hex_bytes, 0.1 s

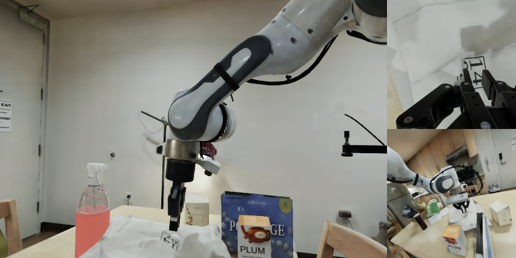R -45 221 651, -8 100 -1, -10 -2 -99, 21. Camera 322, 0 -4 100, 100 -1 0

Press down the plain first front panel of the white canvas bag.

84E7F77097FF8088094D8
